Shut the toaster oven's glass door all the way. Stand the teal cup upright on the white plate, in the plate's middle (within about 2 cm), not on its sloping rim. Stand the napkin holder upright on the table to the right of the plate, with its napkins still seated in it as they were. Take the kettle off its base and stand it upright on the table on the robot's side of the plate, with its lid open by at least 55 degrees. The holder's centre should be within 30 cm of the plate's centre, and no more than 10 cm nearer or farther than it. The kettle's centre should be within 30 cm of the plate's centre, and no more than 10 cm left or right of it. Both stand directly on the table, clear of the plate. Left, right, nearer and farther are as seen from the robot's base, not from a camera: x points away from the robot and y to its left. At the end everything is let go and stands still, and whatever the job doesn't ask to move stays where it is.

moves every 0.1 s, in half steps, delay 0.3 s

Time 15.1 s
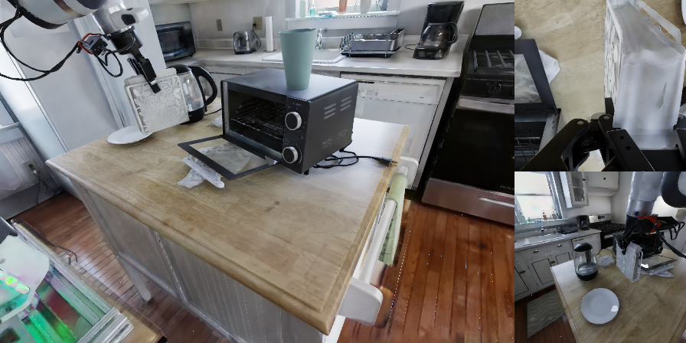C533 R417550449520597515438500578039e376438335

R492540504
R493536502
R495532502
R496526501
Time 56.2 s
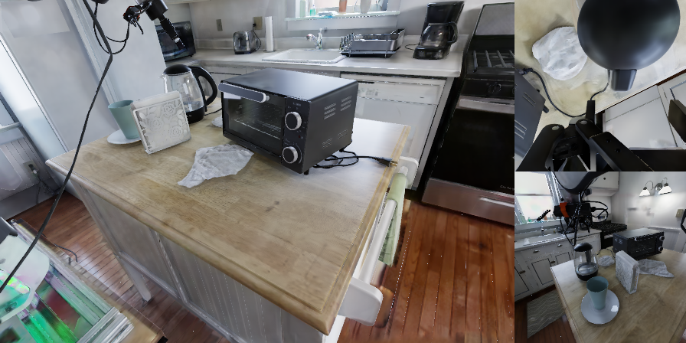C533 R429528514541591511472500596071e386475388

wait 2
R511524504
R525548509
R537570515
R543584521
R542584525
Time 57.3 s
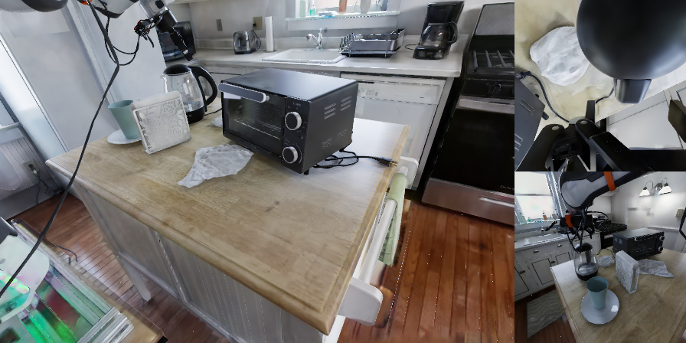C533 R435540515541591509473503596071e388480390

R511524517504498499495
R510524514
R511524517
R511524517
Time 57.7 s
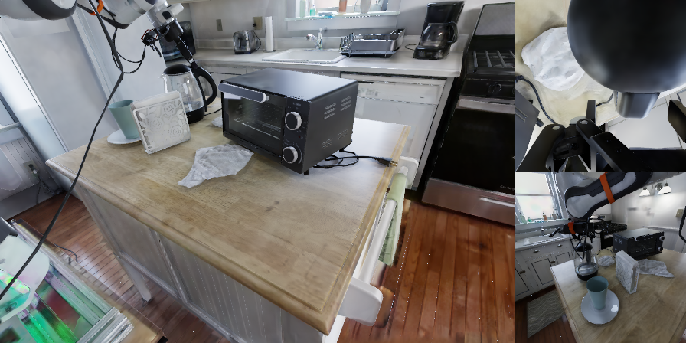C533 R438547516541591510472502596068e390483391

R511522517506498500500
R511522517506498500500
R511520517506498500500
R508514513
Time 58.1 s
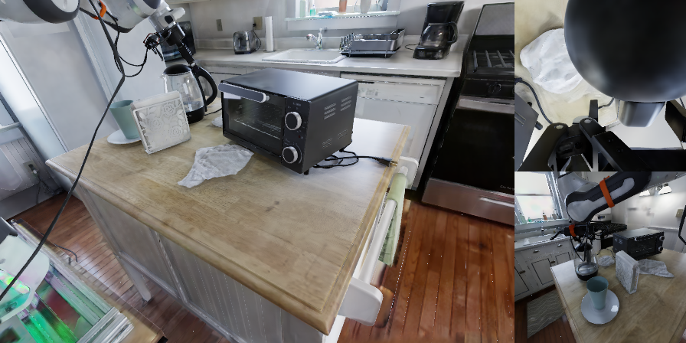C533 R438550516541591509472503596066e390485392

R506510513
R504506512
R504504512
R504504512
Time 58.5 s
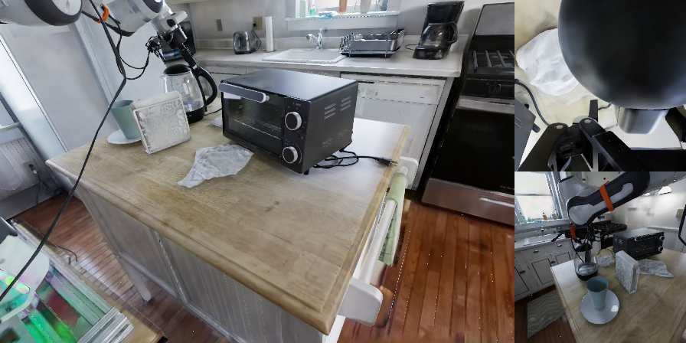C533 R439552517541591510472502596066e391486392

R504504512
R504504508
R502504505
hold
hold
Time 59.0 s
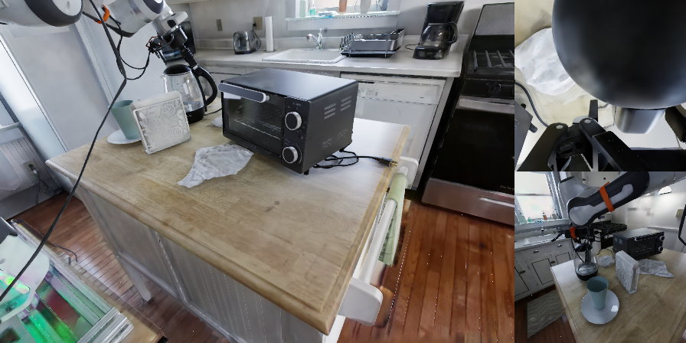C533 R440553518541591512472501596066e391486392

hold
hold
R499500497500500500460
R499498497500500500460
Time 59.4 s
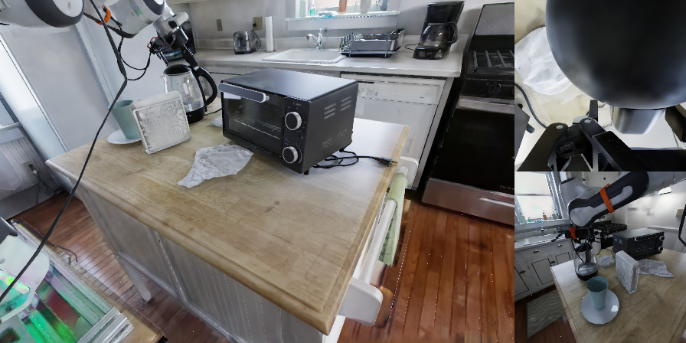C533 R440553518541591512471500596066e391487392

R499500497500500500460
R499500497499500502460
R499498497499500502460
R499498497500500500463
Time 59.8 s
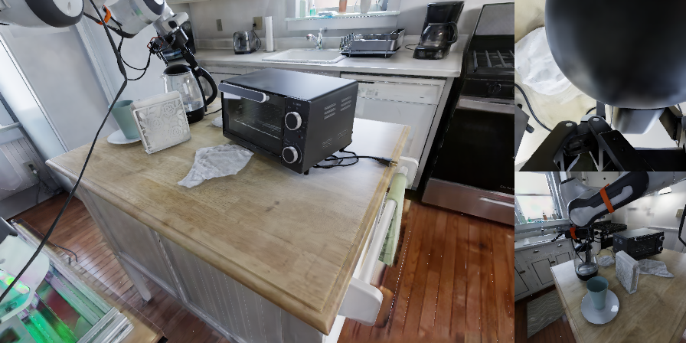C533 R440553518541591512471500596050e391487392

R499498497500500500466
R499498497500500500466
R499498497500500500466
hold
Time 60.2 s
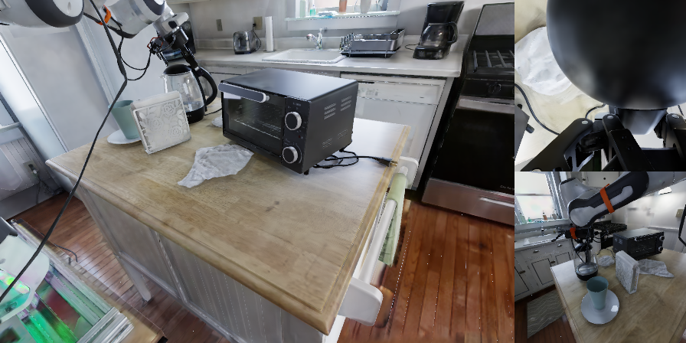C533 R440553518541591512471500596034e391486392

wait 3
R489488496
R479476493
R470466489
R466454488
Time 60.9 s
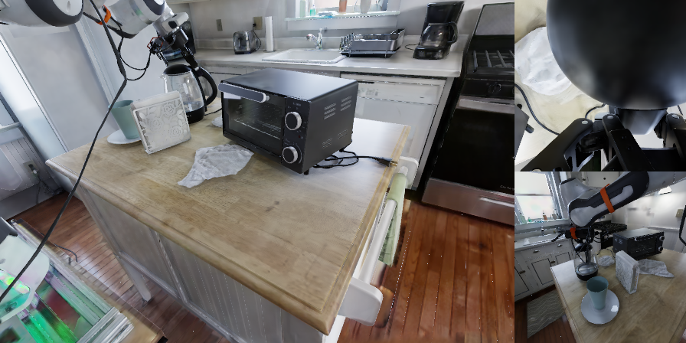C533 R440553518541591513471500596034e391486392

R462442487
R458432486
R457426483
R458422481
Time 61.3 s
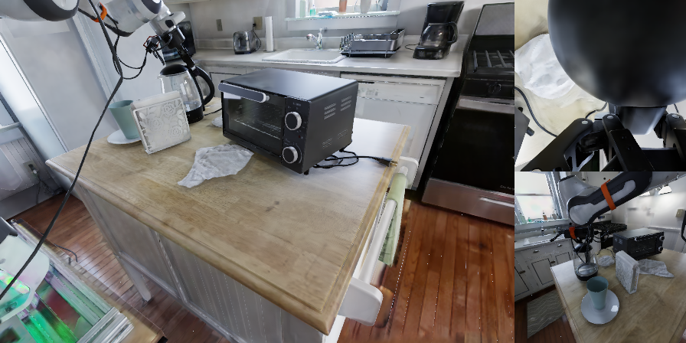C533 R436552517539591512470500595034e390483391

R461418478499506497490
R462416476499506497490
R475430481499506497490
R486444485
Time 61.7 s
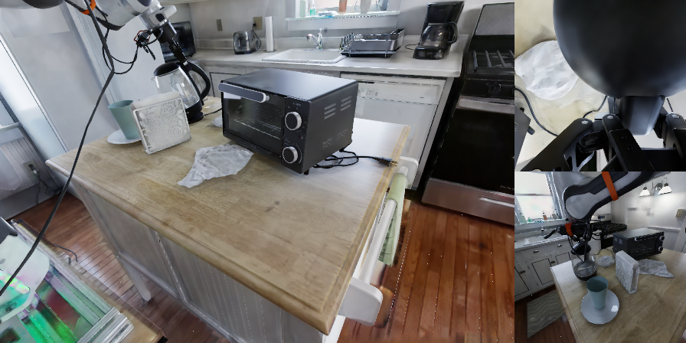C533 R429546517539591513469499595034e388478389

R498456489
R503464492
R502464494
R504462495
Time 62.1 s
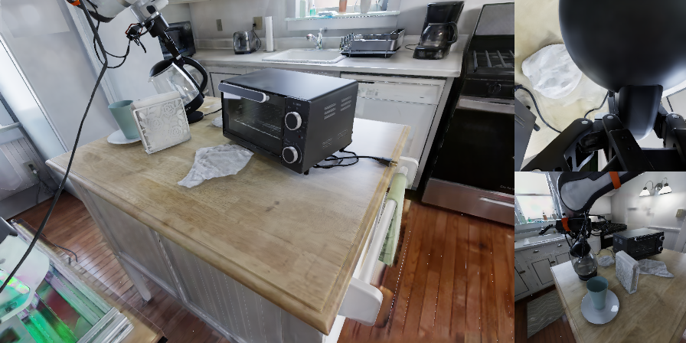C533 R425541515539591513470500595034e386474387

R503462497
R502470501
R501482504
R500496506
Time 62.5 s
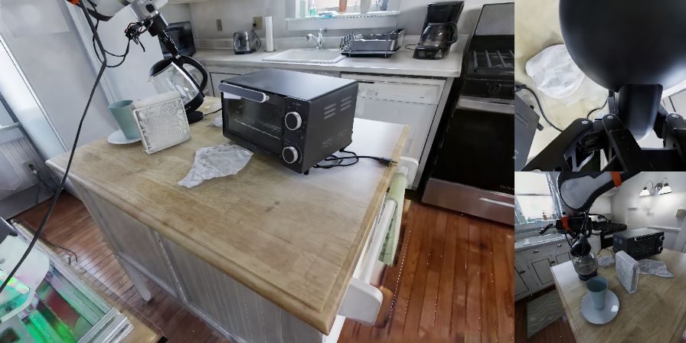C533 R425540514539591512471500596034e386474386

R500506506
R502510505
R502510505
R502508505
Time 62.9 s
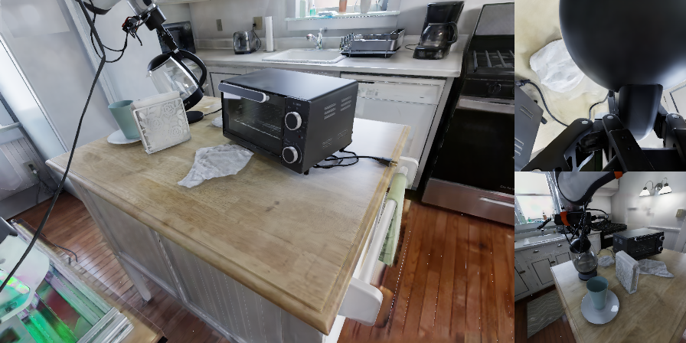C533 R425536513540591512472500596034e385472386

R502506507
R502504507
R500500506
R501498504
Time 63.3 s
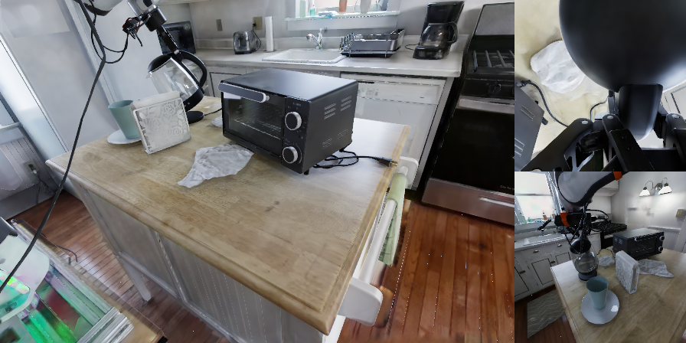C533 R425537513540591511472501596034e385473386

hold
hold
hold
hold
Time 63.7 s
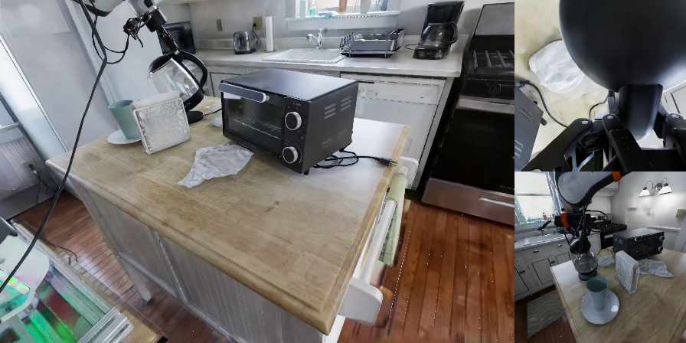C533 R426537514540591511472500596034e385473386

hold
R493456491500484500490
R487408483500470500490
R479364474500456500490
R475336462500450500490
R468336445499446502490
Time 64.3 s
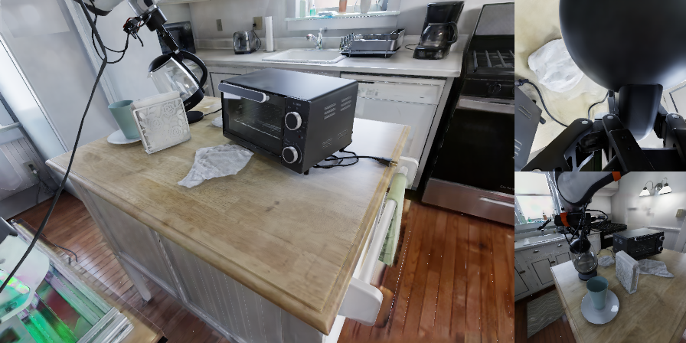C533 R426535514540591512470500595034e385472386

R464350428497444501490
R454382412496442501490
R446408401496442499490
R441440395499444497490
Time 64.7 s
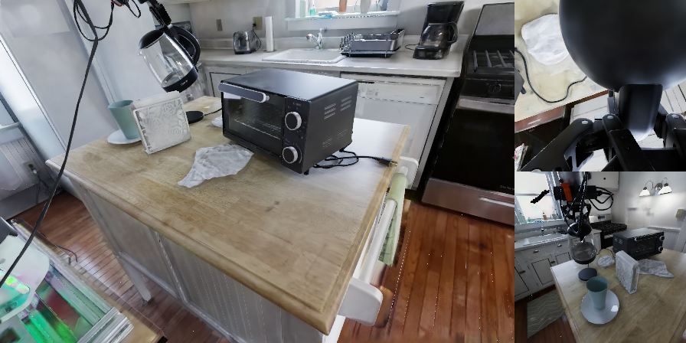C533 R422512513536590523449499586034e385463378

R440464392499448497490
R446482399499456497490
R448496395499458496490
R448502395501460496490
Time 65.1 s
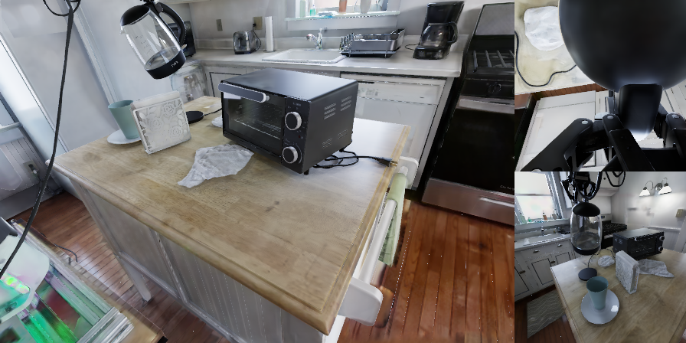C533 R415496504528591531427499569034e383451365

R447506397501460496490
R446506392504462495490
R445504392504460495490
R446504392504462495490
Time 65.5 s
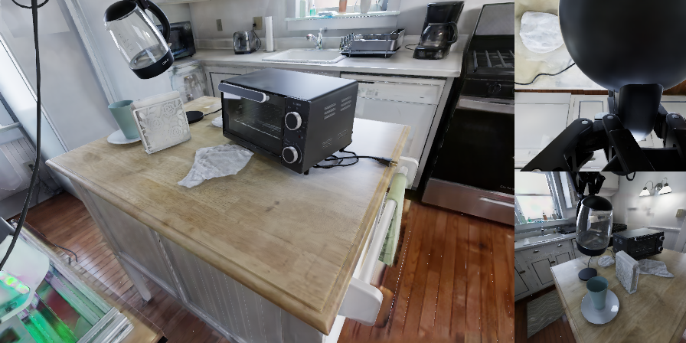C533 R407494492520592535415499552034e380443350

R447504390504462495490
R449504391504462495490
R452504394506462496490
R453504397506462496490
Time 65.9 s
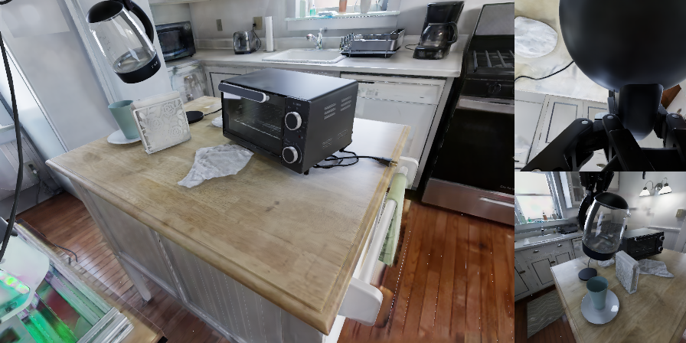C533 R398494480512592538406498535034e374438337

R451504396508462494490
R452504401508464496490
R449504402508464496490
R448504401508464496490
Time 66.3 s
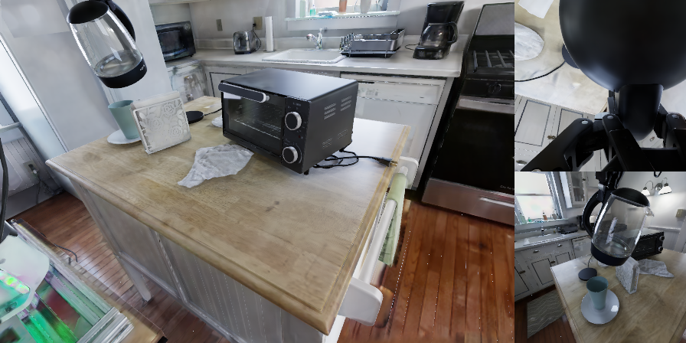C533 R390493468504592539401498515034e369436323

R449504402506464496490
R450510400505462498490
R449516397503460497490
R456518408503464499490
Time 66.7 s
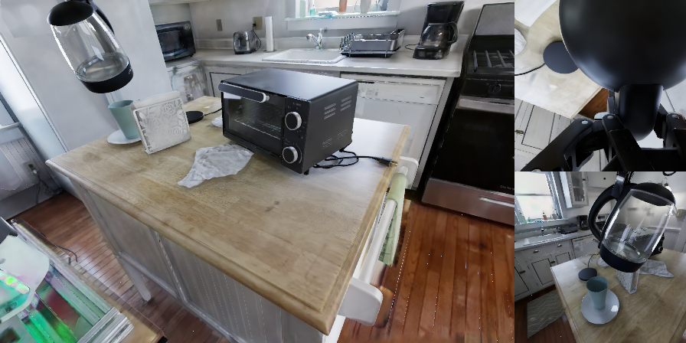C533 R382493456497591540400498496034e366437311

R457530411503460499490
R456542413503456499490
R469538430503466499490
R472552435503464499490
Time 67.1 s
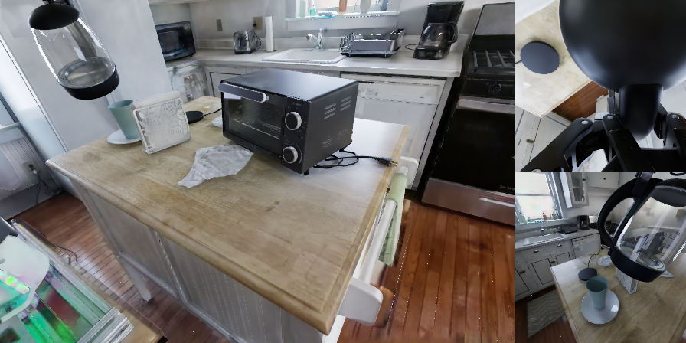C533 R374495444490591540403499477034e365439299

R472562440503458499490
R479552452504466501490
R482564460504466501490
R484572467504464499490
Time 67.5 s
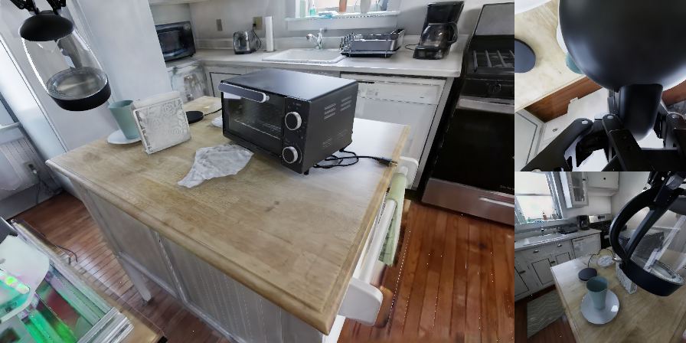C533 R369501436482591537409499458034e367441292

R488566475506468500490
R489576482506466500490
R492584487506464500490
R493584491506466500490
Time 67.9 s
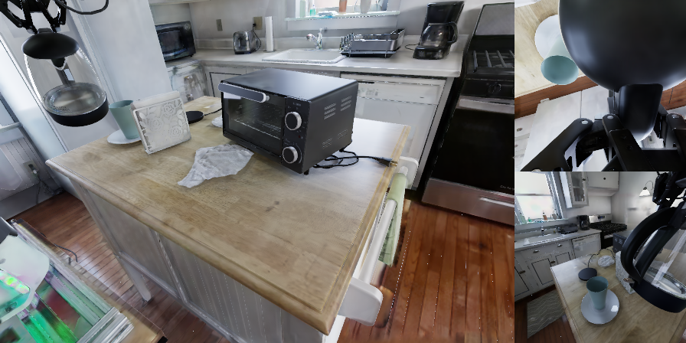C533 R366510430475592531419498441034e370441290

R494592494506466500490
R493596495506464500490
R493590495506466500490
R494592498504474499490
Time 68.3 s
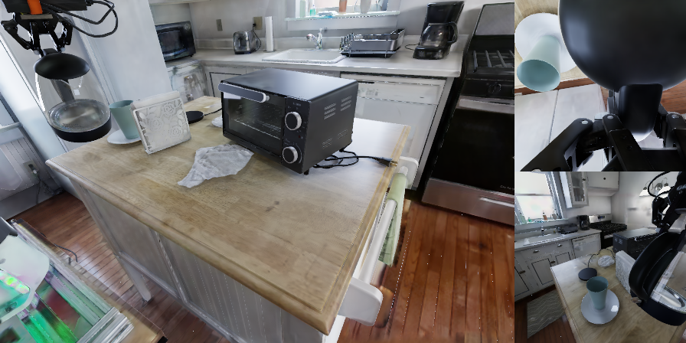C533 R365521427469591527431498427034e374441292

R496592501504482499490
R485584507504490499490
R476574513504494499490
R464558519
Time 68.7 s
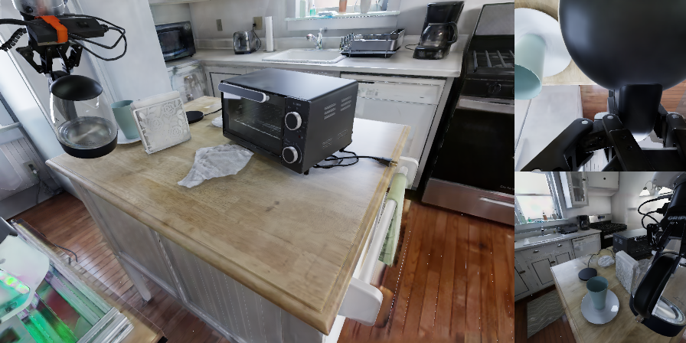C533 R364535426465591522444498417034e377439298

R457546525
R454540528
R454540528
R467536520
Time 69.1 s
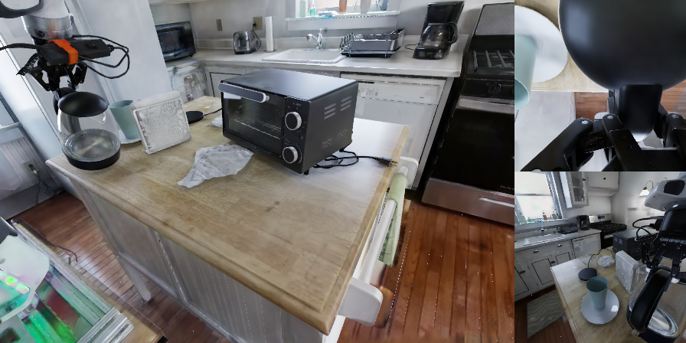C533 R360545428464591521448498415034e377437306

R470538519
R475540517
R478540516
R484536509
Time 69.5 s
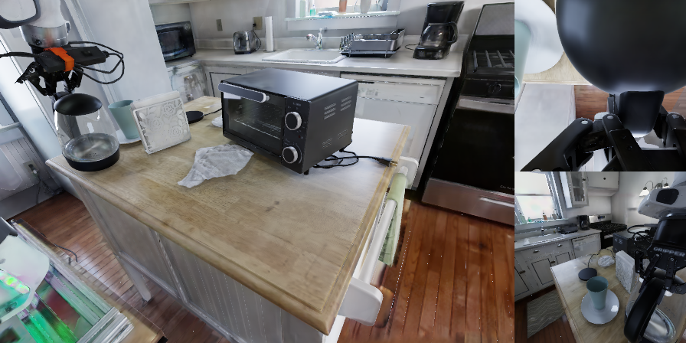C533 R354548432463590522448499415034e377436312

R487536508
R490534505
R492536504
R492536504
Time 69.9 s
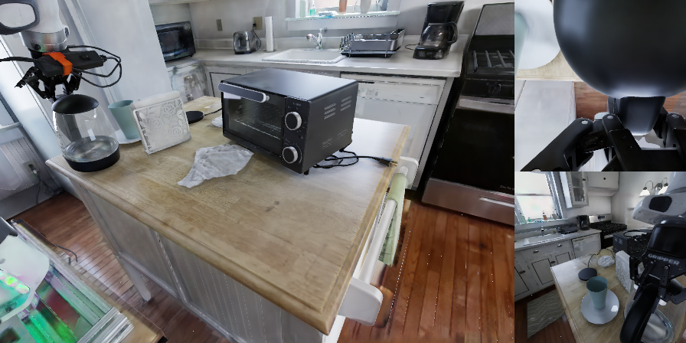C533 R350551435463590522448499415034e376436316

R492536504
R493536502
R496534501
R499530497
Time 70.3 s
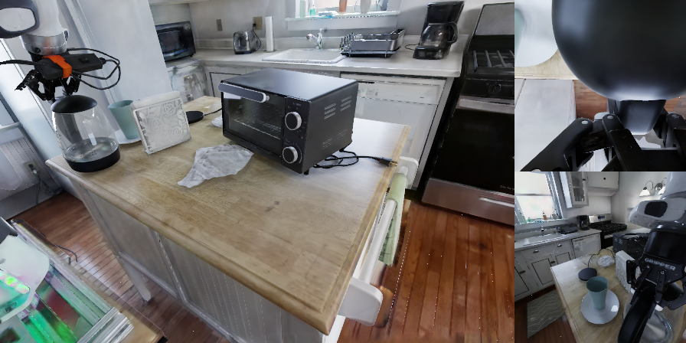C533 R348552436463590522448499415034e375436319

R504528495
R505524491
R507524492
R507522492
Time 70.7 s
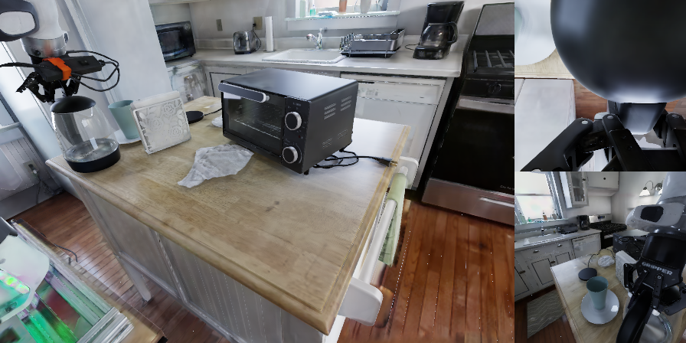C533 R346554437463590522448499415034e374436322

R506522489
R506518489
R506514487
R506506489
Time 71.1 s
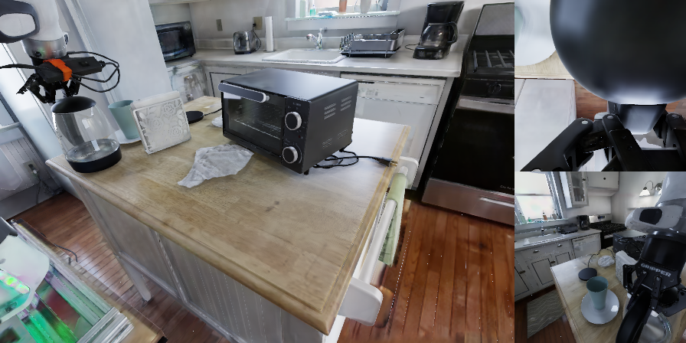C533 R346555438463590522448500415034e374436323

R505502493
R502498494
R502498494
R502498494
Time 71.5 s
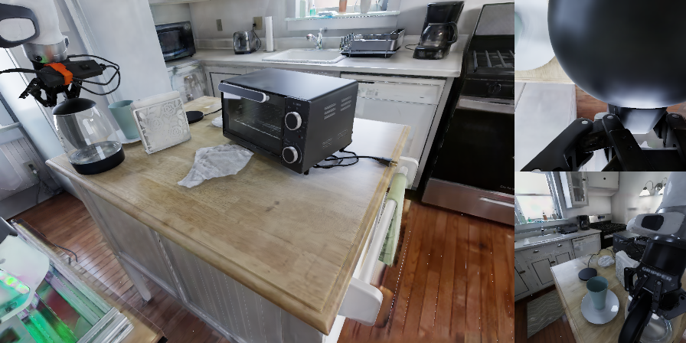C533 R346557437464591523448501415034e374436323

R502498494
R499498496
R499498496
R498498495
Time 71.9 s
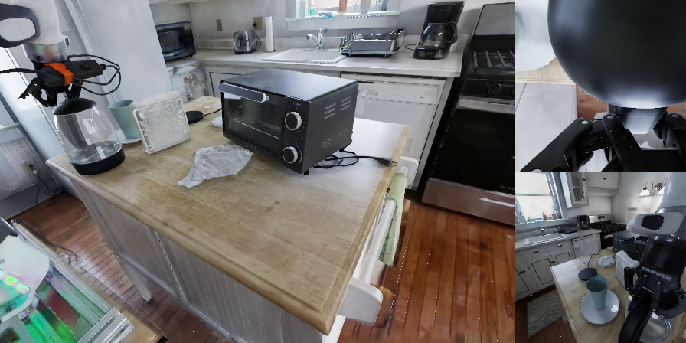C533 R347557437464591523447501415034e374436323

R498498495
R497498497
R497498497
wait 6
R498498499497500501540
R498498499497500501540
R497498501500500500540
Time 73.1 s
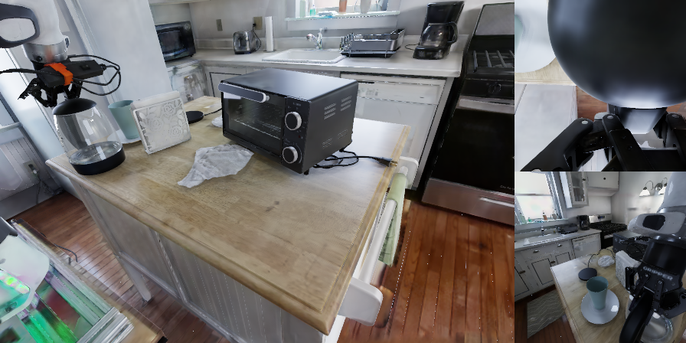C533 R347557436464591523447501415034e374436322

R502498505500502500539
R504502506501502498531
R504504506501502498523
R504504506501502498514
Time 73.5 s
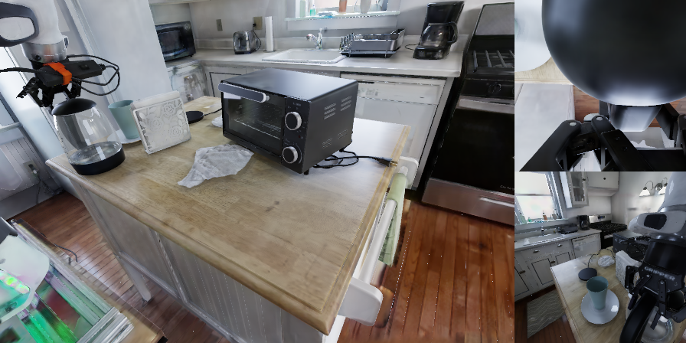C533 R346556436463590522448499415053e374436322

R504504506501502498506
R504504506
R502504505
R502504505
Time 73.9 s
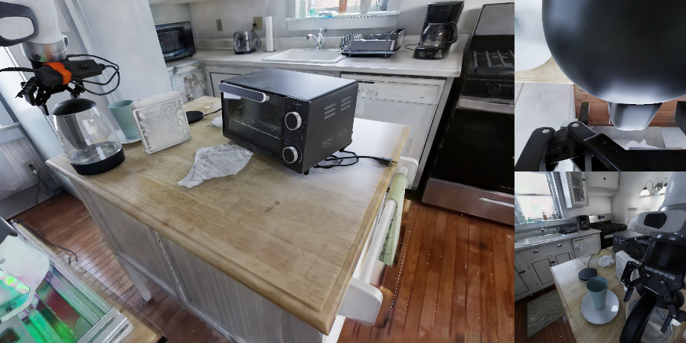C533 R346556436463590522447499415081e374436322

R502504505
R502504505
R501504504
R501504504
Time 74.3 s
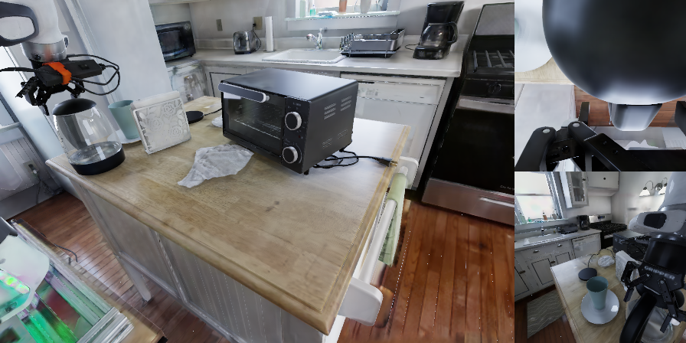C533 R347556436464591522447499415080e374436322

R499504502
hold
hold
hold
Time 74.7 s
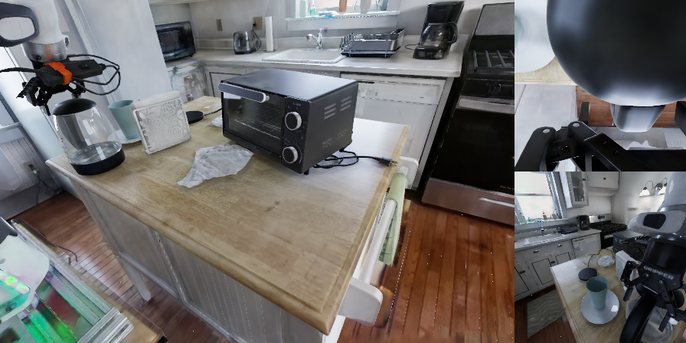C533 R347556436464591522447500415080e374436322

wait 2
R507464498501500503500
R515430495502500505500
R537408479505498510500
R555396458505498515500
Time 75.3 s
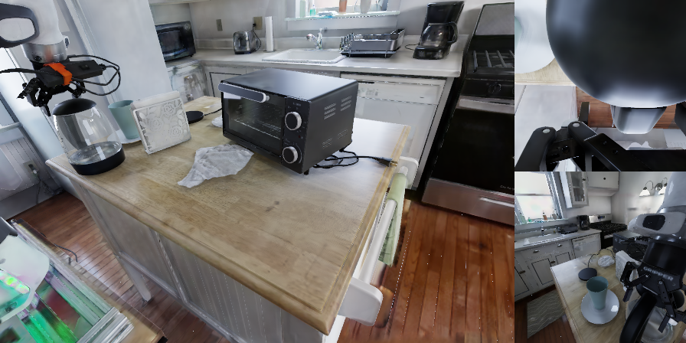C533 R347557436465591522447500415080e374436322

R572424438508498520500
R581454426510496520500
R580486416509494522500
R550498429506492519500
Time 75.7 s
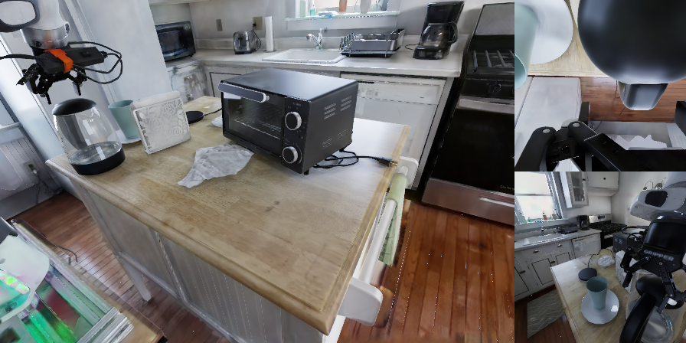C533 R352547437463589526445501416080e376436315

R543500432508492520500
R541498436512492521500
R552500431513494524500
R537496443511494523500
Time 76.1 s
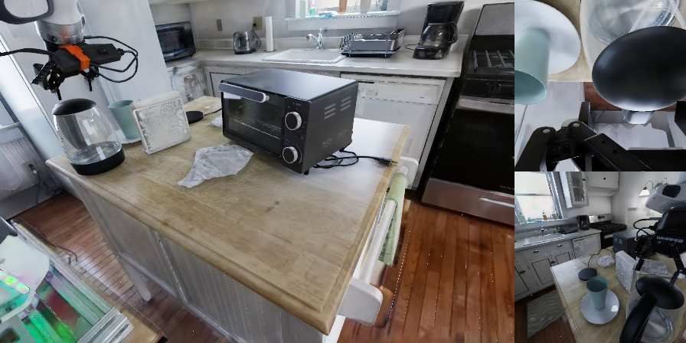C533 R366544430458586529445501417080e380438305

R529514447512494521500
R520532454512494521500
R507530462511494518500
R497544473507494515500
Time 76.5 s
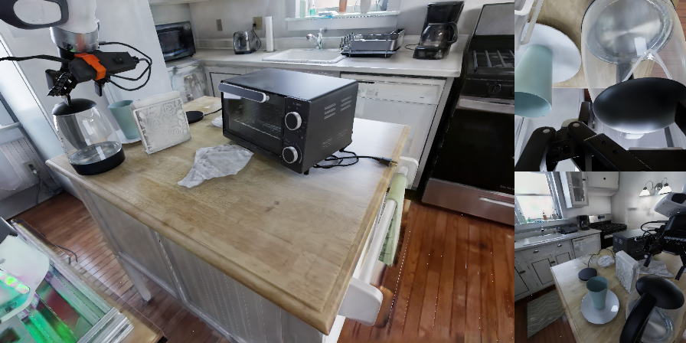C533 R377547423453582532445500417080e382439300

R486556487507494511500
R475558500506494508500
R471558509504496506500
R468534514503496503500
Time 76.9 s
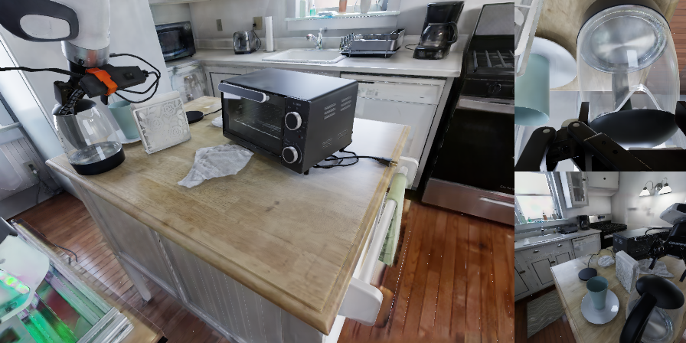C533 R380552418448579533445500416080e384439299

R469510517
R471490517506496502500
R470478519507498505500
R470470519505500504500
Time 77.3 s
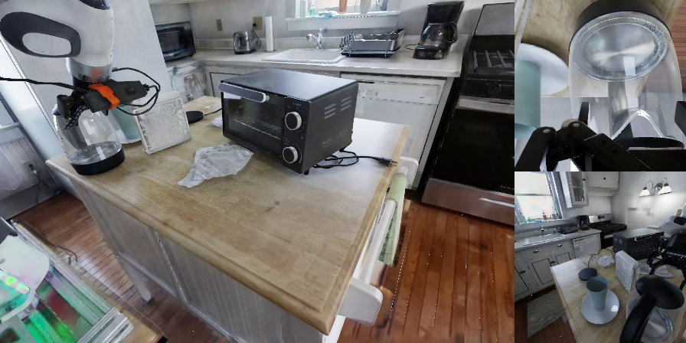C533 R377559419447578532446498416080e385438306

R470464519504500506500
R470456519504502506500
R471450515504502506500
R470440513504500506500
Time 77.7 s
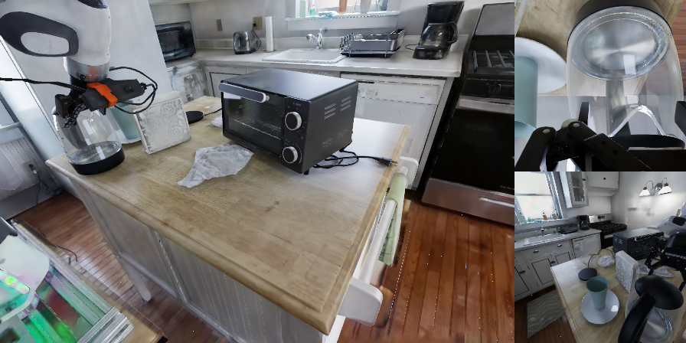C533 R374558420447579532448499415080e385438307

R469434510504500506500
R467426510504500506500e489508454
R463422508504498508500e487508453
R459420509502498507500
